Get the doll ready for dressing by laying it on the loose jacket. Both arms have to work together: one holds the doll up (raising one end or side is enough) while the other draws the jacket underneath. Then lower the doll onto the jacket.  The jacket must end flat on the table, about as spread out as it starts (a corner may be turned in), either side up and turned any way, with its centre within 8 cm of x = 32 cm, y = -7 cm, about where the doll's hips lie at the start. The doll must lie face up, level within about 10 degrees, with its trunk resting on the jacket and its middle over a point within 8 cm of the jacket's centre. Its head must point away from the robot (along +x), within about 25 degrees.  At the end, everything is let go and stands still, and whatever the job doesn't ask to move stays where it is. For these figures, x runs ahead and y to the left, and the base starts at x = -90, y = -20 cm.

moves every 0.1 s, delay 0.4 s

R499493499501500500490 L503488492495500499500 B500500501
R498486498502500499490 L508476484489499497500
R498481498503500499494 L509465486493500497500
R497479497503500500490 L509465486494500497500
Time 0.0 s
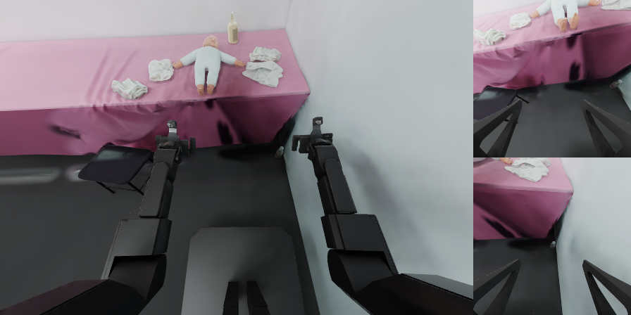C561 R575631350509555583599488498099e580608233 L438632346490553584599514503099e435608229

R497480495503500500490 L508468482490499497500
R497481495503500499495 L508468485492499497500
R498481495503500499490 L509465487494499497500
R497481496503500500490 L510463487492499496500
R497482496503500500494 L512463491494500496500
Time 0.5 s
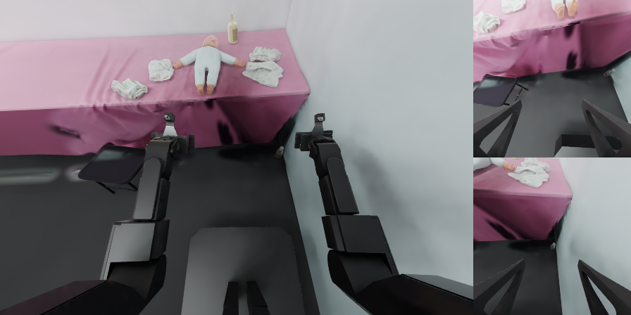C561 R574625350509554584599488498081e580608232 L441623338491570570599511502099e435608229

R497481496503500500489 L511462492495499496500
R497482495503500500489 L511466488492499496500
R497482495503501499495 L511466490494500496500
R498489496 L490481486492504509500e364391570
R497490497502500500490 L488490479489501508500e413401558
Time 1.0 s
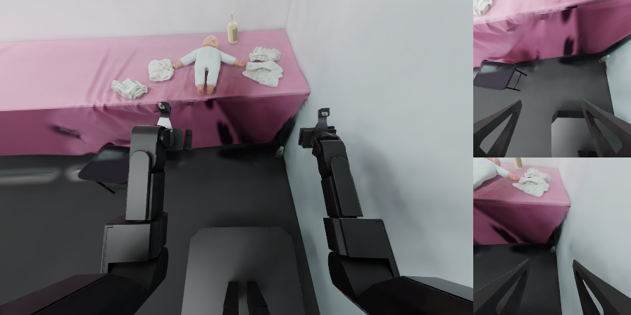C561 R573616348508550586599488498063e580608231 L445609327494585552600507501099e427601237

R498491496501500500490 L497493480490502506500
R498491496501500500494 L505486490496504502500
R498492497 L508487494497502499500
R498494497 L504491494497501500500e493471519
R498494497502500500500 L500488498
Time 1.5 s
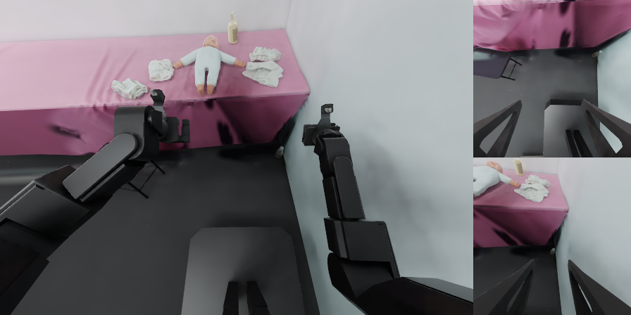C561 R572612348509548587599487497049e580608231 L447600323497590544600501505099e394575256

R498493497 L501491497499501501500
R498495497 L503493495497501500500e497480512
R498495497 L501490498
R499496497 L499491500500500501500
R499496498 L500498499
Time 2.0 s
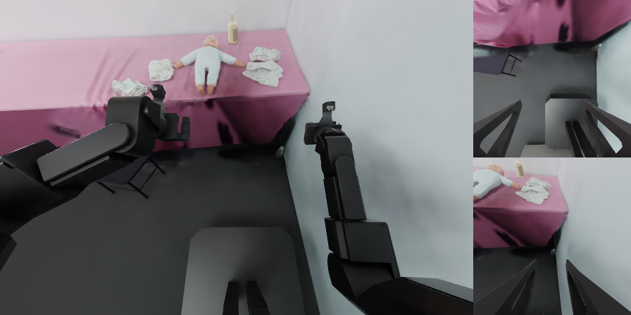C561 R572609347509547588599488497046e580608231 L450595320499592539600500502099e389560266

R499498498
R499498498 Le498493502
R499498498 Le498493502
R499498498 L499497501
R499499498
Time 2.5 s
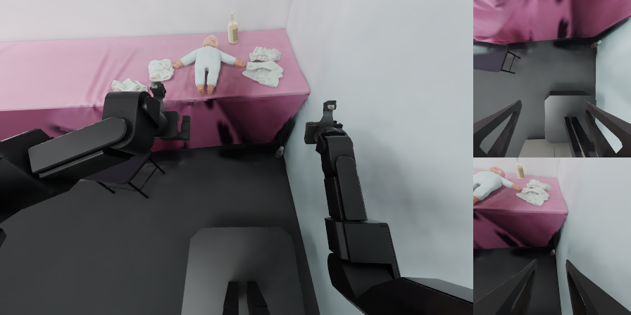C561 R572608347509547588599488497046e580608231 L451593319500593536600499502099e389555270

hold
hold
B504502500
B509504500
B513506500
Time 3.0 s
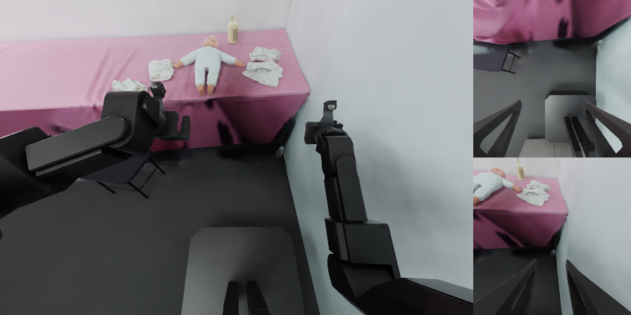C561 R571607347508547588599488497046e580608231 L451593319499594535600500502099e388553270

B517508500
B518508500
B519508500
B519508500
B519508500
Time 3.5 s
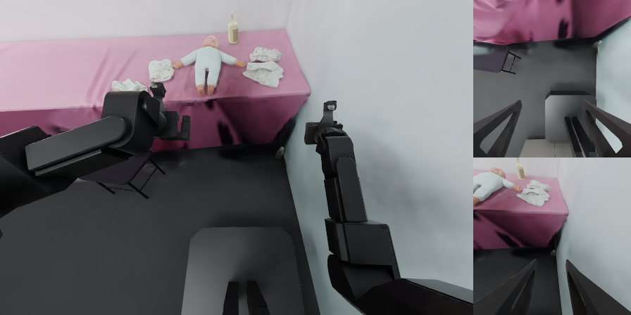C561 R570605347510547588599488495046e577606231 L449591322500593536600500501099e386551275

B519509500
B519509500
B519509500
B519508500
B519508500
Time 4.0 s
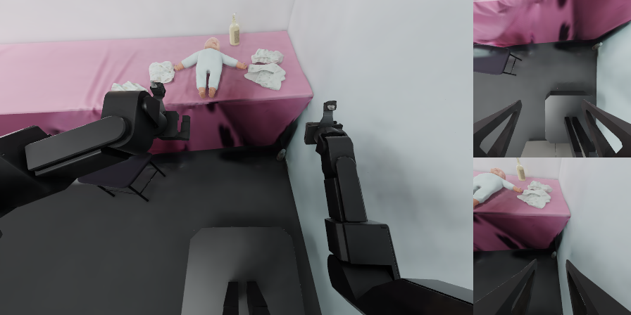C561 R568610346509547588599488496046e576610230 L448595320500593536600500501099e385555272

B519508500
B519508500
B519509500
B519509500
B519509500
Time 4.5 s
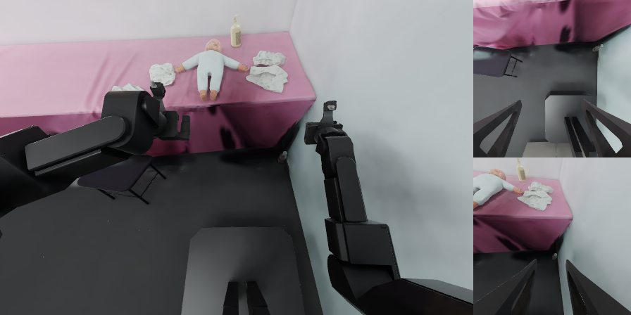C560 R571606350509547588599488496046e578607234 L450591323500593536600500502099e387552275

B519509500
B519508500
B519508500
B519508500
B519508500
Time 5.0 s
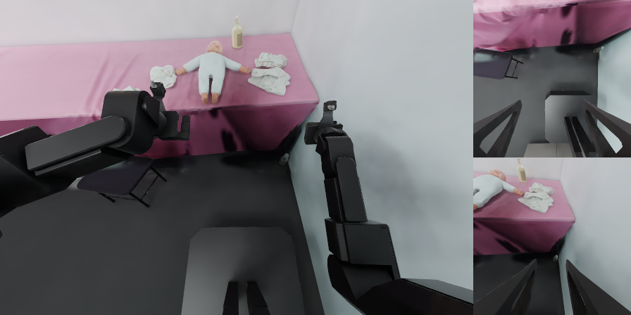C561 R571607345510547588599488495046e578607229 L450592320500593536600500501099e387552272

B519509500
B519509500
B519509500
B519508500
B519508500
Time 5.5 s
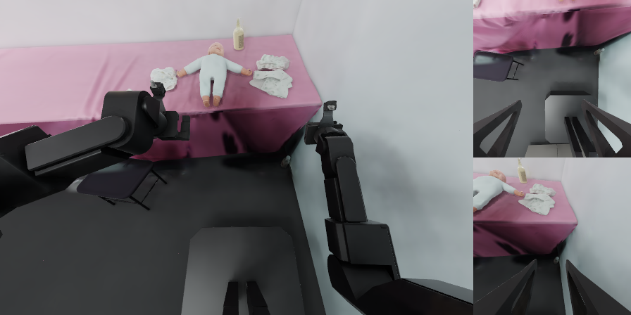C560 R570612348509547588599488496046e578613232 L449597322500593536600500501099e387558274

B518508500
B518508500
B518509500
B519509500
B519509500
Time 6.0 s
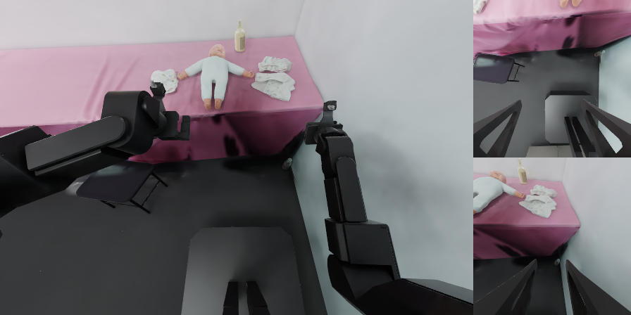C560 R567602347510547588599488496046e574603231 L446588321500593536600500501099e383548274

B519508500
B519508500
B519508500
B519508500
B519509500
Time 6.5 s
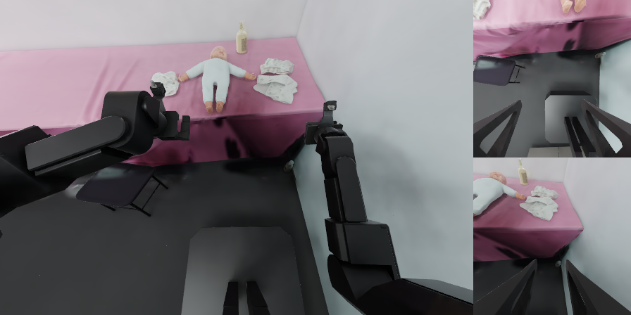C560 R570608348509547588599488496046e578608232 L450593322500593536600500501099e387554274

B519509500
B519509500
B519508500
B519508500
B519508500
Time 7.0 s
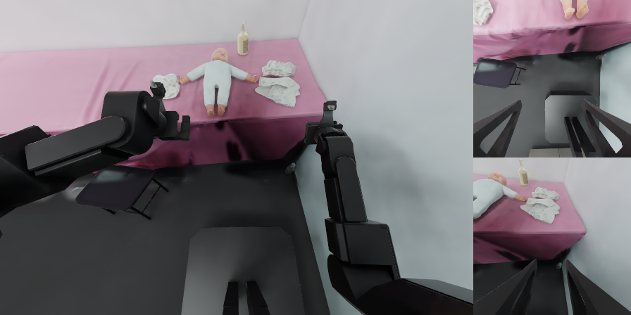C560 R568602346510547588599488496046e575602230 L447587320500593536600500501099e384547273

B519508500
B519509500
B519509500
B519509500
B519508500
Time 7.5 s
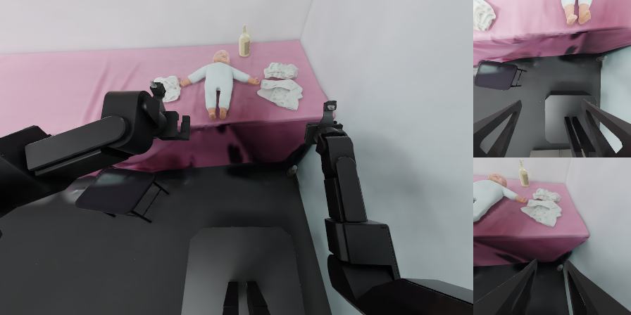C560 R565604348510547588599488495046e572605232 L444590323500593536600500501099e381550275

B519508500
B519508500
B518508500
B518509501
B518509500
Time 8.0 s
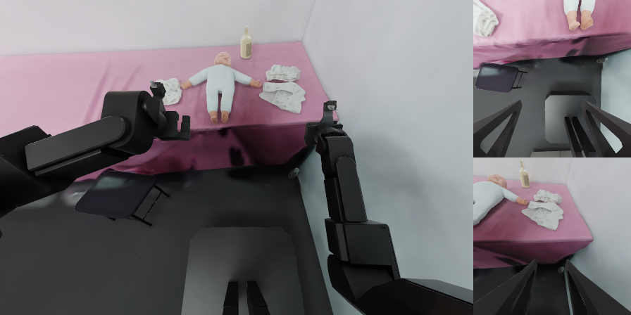C560 R573606348510547588599488495046e579607232 L452591323500593536600500500099e389552276

B519509500
B519508500
B519508500
B519508500
B519508500
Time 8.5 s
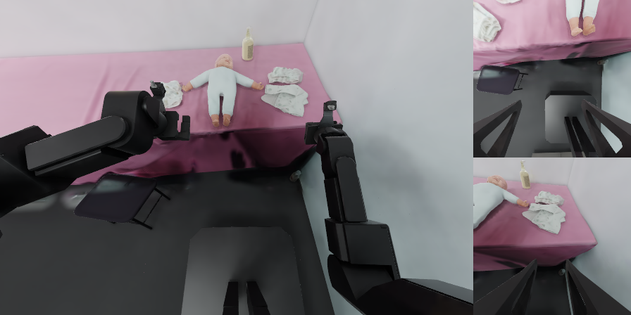C560 R569606344510547588599488495046e575606228 L448591319500593536600500501099e385551271

B519509500
B519509500
B519509500
B519508500
B519508500
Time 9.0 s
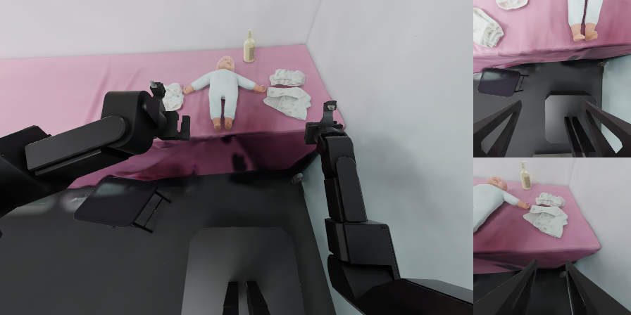C561 R572608346509547588599488496046e579608230 L451593320500593536600500501099e388553272

B519508500
B519508500
B519509500
B519509500
B519509500
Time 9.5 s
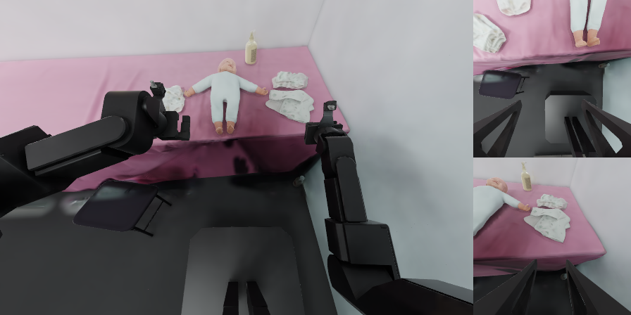C560 R570607347510547588599488495046e577608231 L450592321500593536600500501099e386553274

B519508500
B519508500
B519508500
B519508500
B519509500
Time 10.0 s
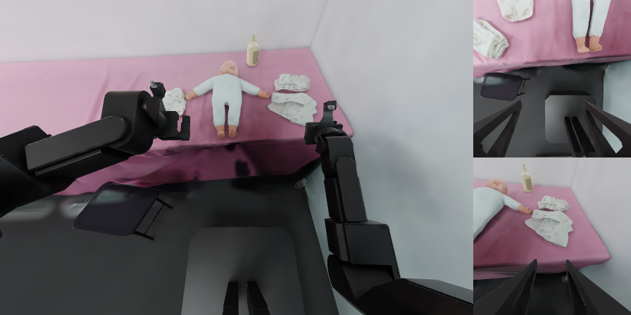C561 R568604345510547588599488495046e575605229 L447590320500593536600500501099e384550272

B519509500
B519509500
B518508500
B518508500
B518508500
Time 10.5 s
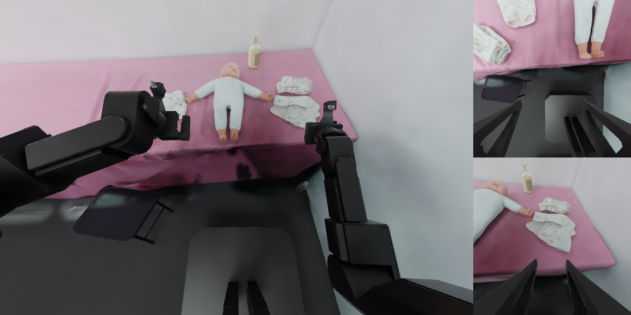C560 R572604348509547588599488496046e579605232 L451589321500593536600500502099e388550273

B519508500
B519509500
B519509500
B519509500
B519508500
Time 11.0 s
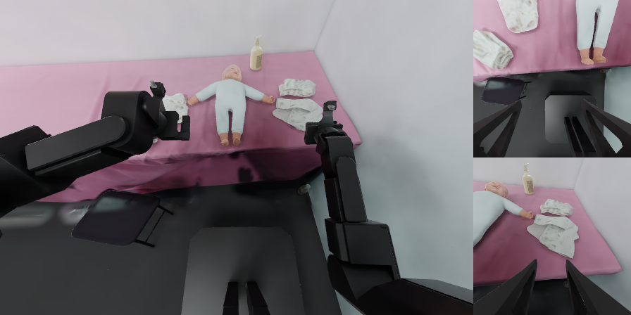C561 R574610346510547588599488496046e581610230 L453595320500593536600500501099e390555273

B519508500
B519508500
B519508500
B519509500
B519509500
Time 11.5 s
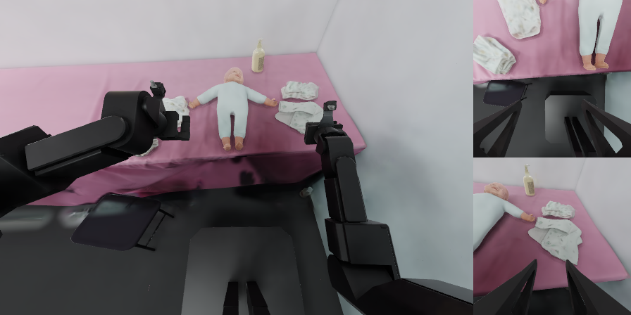C560 R571608351510547588599488496046e578609235 L450594325500593535600500501099e387554278

B519509500
B519508500
B519508500
B519508500
B519508500
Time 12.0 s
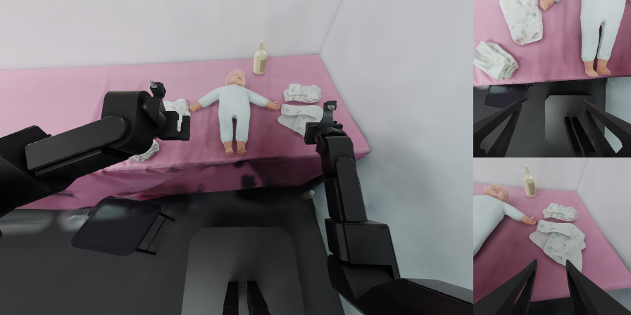C560 R568604349510547588599488495046e575605232 L447589323500593535600500501099e384550276

B514507500
B509505500
B505503500
hold
hold
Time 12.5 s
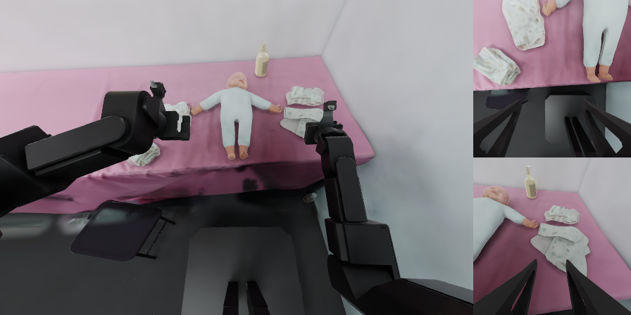C560 R571603350509547588599488496046e578604234 L450588324500593535600500501099e388549276

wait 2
R502504503498493499500 L511507502502500500500
R504508506495486499500 L522514504504500500500
R514511508493485497500 L532520503504501500500
R516513510492485497500 L533522502504500499500e528511524
R514514509492485498500 L531524501503500500500e527509522
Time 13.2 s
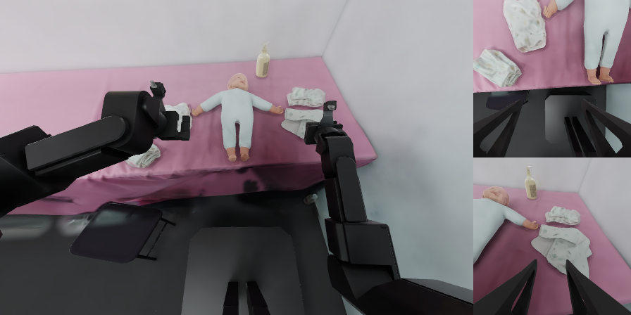C560 R570606348508547588599488498046e579606232 L450591322499593536600500501099e388552275

R515515509492486497500 L529519504504501502500
R515516509492486497500 L531518507505500500500
R511517509492485498500 L530521504504499500500
R512517509491485498500 L530524501503499500500
R513517509491485498500 L531527499502500501500
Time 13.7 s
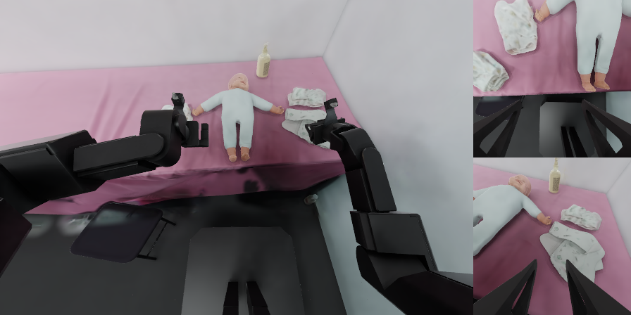C560 R572609350483555582595487528046e595600236 L462600324499590545600500503099e398557283

R514516510491485498500 L530526500503499501500
R514517509491486498500 L529525501503499501500
R515517509491486498500 L530526500503499500500
R514517507491486499500 L529525500503499500500
R514513506493494499500 L519519497
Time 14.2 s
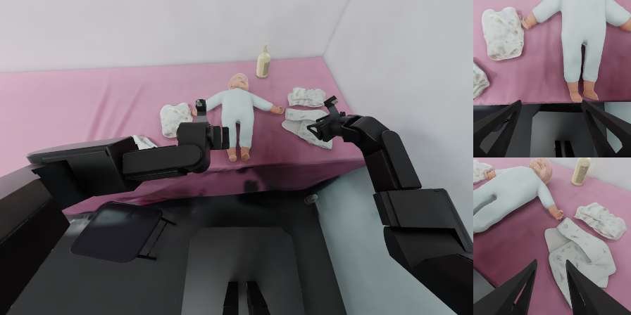C560 R574613354463565567581488557046e608589247 L476607328498584554600499505099e412566289

R514512505494495499500 L516513500501499500500e517524486
R508512502494491499500 L516511503503498500500e518527482
R513511506494492498500 L520522495499497498500
R512506505496497499500 L513514496
R512509502495499498500 L508509500
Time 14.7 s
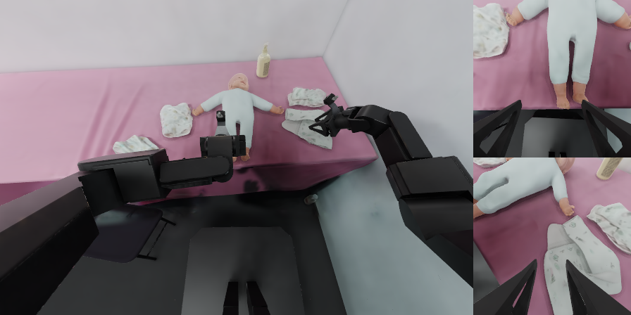C560 R577617357450571549564493576046e613579260 L488614330497580560600500505099e425576288

R508509500496496499500 L508508501501499500500e511517485
R508507502496496499500 L512510498e514521481
R508504503497498499500 L511515493498498498500
R507506502497498499500 L507510498
R506507500496497499500 L507507499
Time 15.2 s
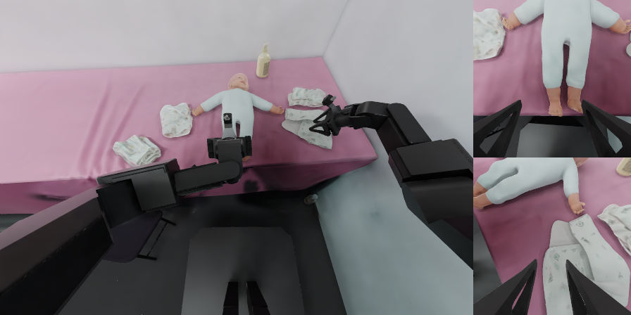C560 R578621358445574538554497584046e614573268 L493618332496577564600500507099e430583283

R506506502496497500500 L509507498500499500500e512515484
R505504502497498500500 L508508496e512517481
R505505500 L505511493497498498500
R502505499 L501507496
R502504498 L501503498
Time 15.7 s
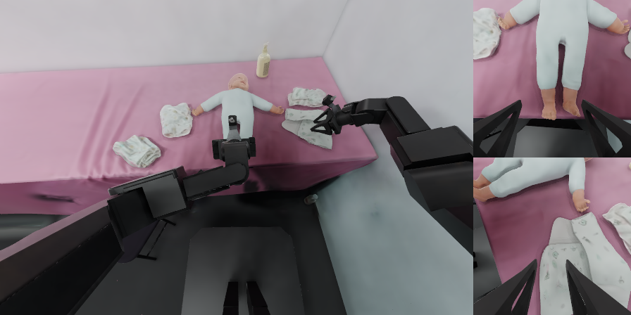C560 R580621360443576531546499589046e614568274 L497620333495574567600501507099e435589278

R501503499 L502504497
R500503499 L502504497
R500502500 L502503497
L502502498
hold
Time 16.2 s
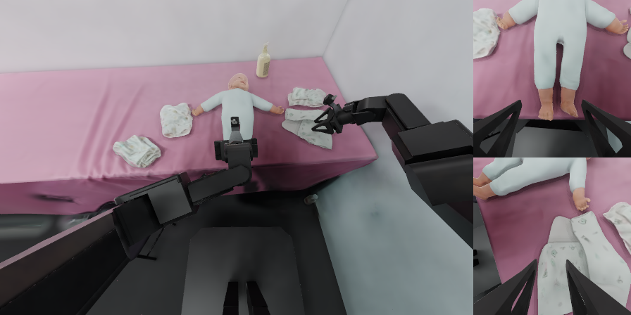C560 R581622360443577530546500589046e613566276 L498622332495576565600500508099e437592275

hold
hold
hold
hold
hold
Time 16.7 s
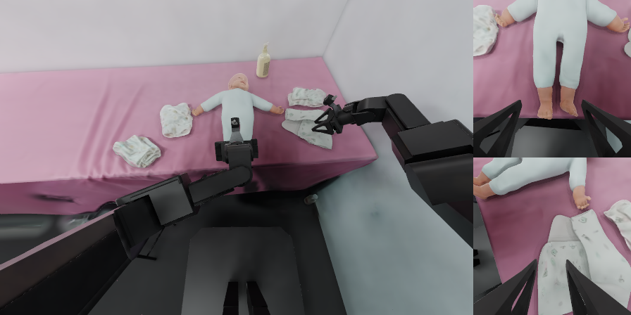C560 R581622360443577530547500588046e613566276 L498623332495576564600499508099e437593274

R495510497500502500500 L505507498
R490520493500504500500 L509514496
R486526488500503501500 L509522496
R485525489500502501500 L504524500e509513482
R491515496 L497522504e505511483
R494510498 L497520502
R497510497 L498515503
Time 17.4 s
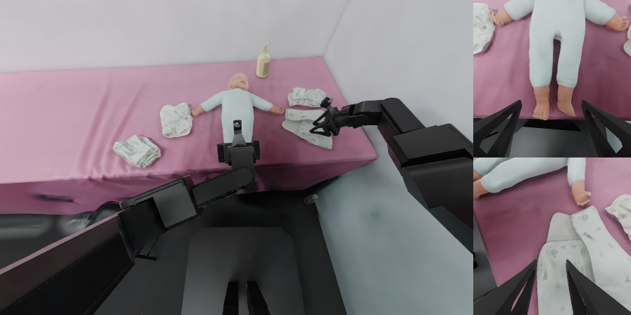C560 R580628359445578531550501587046e612568275 L501626331496576565600499508099e440594272

R498510495 L499508503
R499511494 L499507501
R500512494 L500508501
R502513494 L499509501
R501512495 L499509501
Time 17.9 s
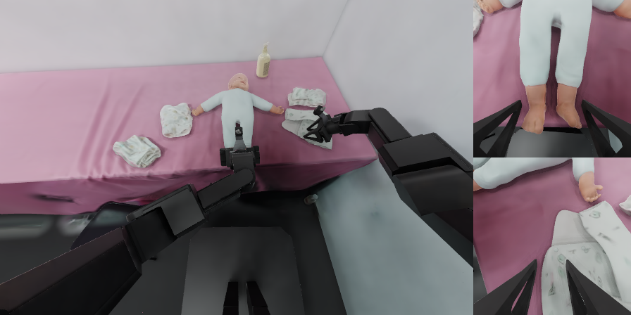C560 R576633358445576533551500586046e611572273 L501634333495576565600500508099e443598266

R501511496 L499508501
R501510497 L500508501
R501508496 L500505500
R501507496 L500503499
R501506496
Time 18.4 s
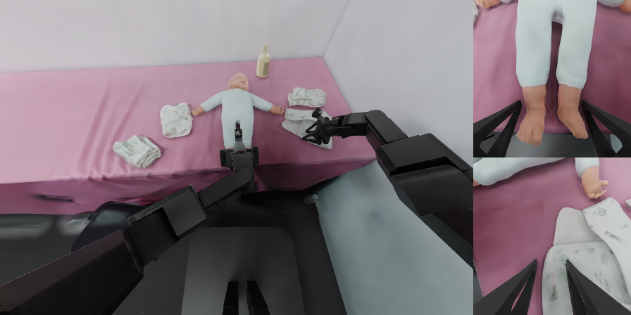C560 R576636358445576533551500586046e610572274 L501638334495576565600500508099e443599265

R501506496
R501506496
R501506496
R501505497
R501505497
R501504497
R501504497
R501503497
R501503497
R501503497
R501503498
R501502498
R501502498
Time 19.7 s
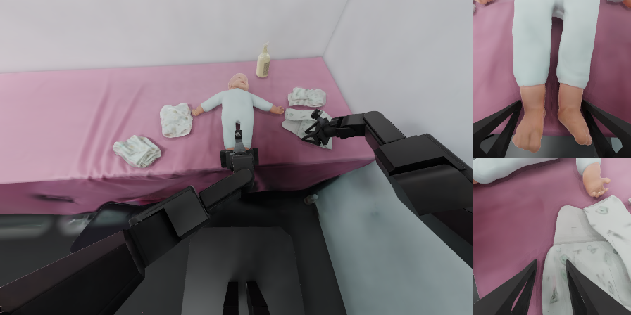C560 R576637358445576533551500586046e610572274 L501640333495576564600500508099e444600264

R501502499
hold
hold
R501501499500501500460 L500500500500501500460
R501501499500501500460 L500500500500501500460
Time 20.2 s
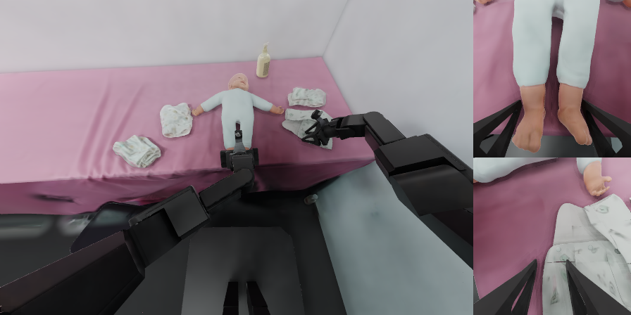C560 R576637357445576533551500586046e610572274 L501640333495576564600500508099e444600264

R499501497500500501469 L499500500500500500460
R501501500500500500488 L499499500500500500460
R501500500500500500492 L499499500500500500460
R501500500500500500492 L499500501500500500460
R501500500500500500492
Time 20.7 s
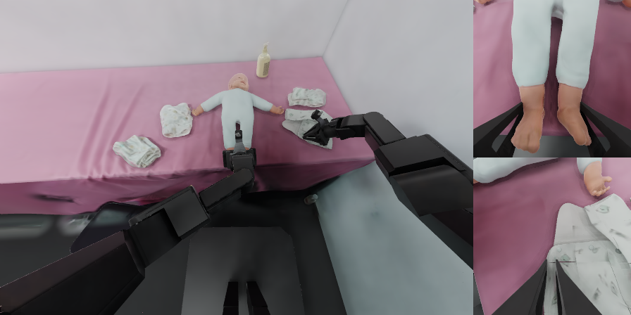C560 R576637357444576533552500586011e610572274 L501640334495576564600499508081e444600264

L499489500497500500490
L499477500494500500490
L501464503494501500490
L500457508495501501490
L501458510496501500490
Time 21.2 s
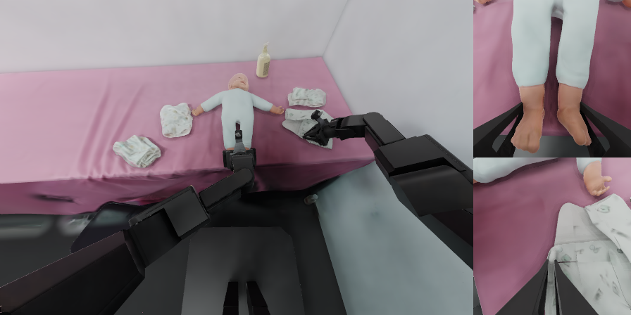C560 R576637357444576533552500586009e610573274 L501640333495578563600499508081e444599265

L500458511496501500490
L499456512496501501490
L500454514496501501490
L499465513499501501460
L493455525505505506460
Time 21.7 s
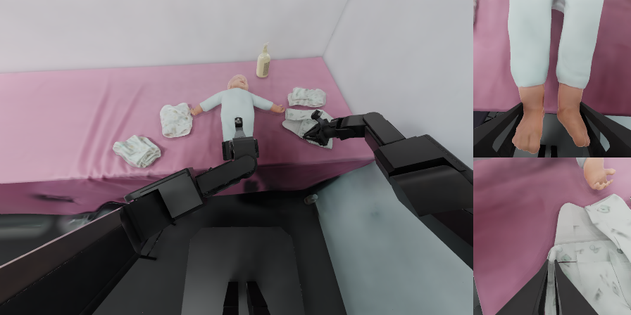C560 R576637357444576533552500586009e610573274 L501626331495588547600500510081e442590279

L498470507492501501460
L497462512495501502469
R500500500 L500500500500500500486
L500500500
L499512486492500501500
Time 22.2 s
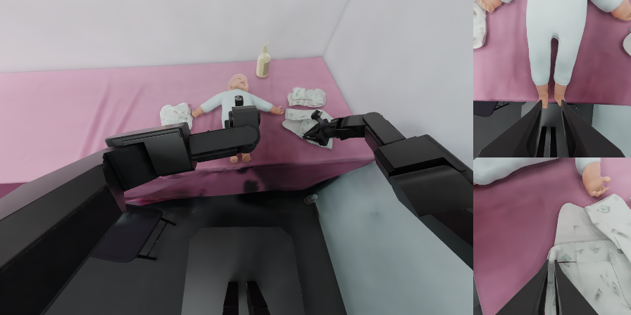C560 R576637357444576533552500586009e610573274 L502611334497594533600500509023e440566300

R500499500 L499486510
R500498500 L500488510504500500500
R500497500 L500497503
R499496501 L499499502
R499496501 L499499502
